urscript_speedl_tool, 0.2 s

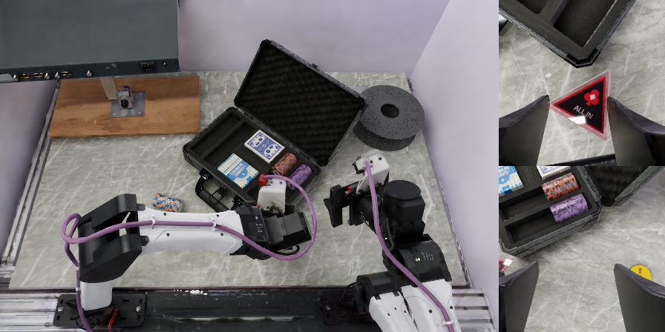R 226 768 388, -35 44 83, 92 0 39, 76. L 70 884 346, 16 76 63, 99 -10 -12, 61. Camera 958, 2 86 51, 100 -2 0

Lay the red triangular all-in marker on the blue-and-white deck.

speedl(in_tool([0.000, 0.000, 0.000, 0.00, 0.00, 0.00]), a=5) # right
rq_move(30) # right
speedl(in_tool([0.131, -0.017, 0.039, -0.11, 0.01, 0.16]), a=5) # left
rq_move(119) # left
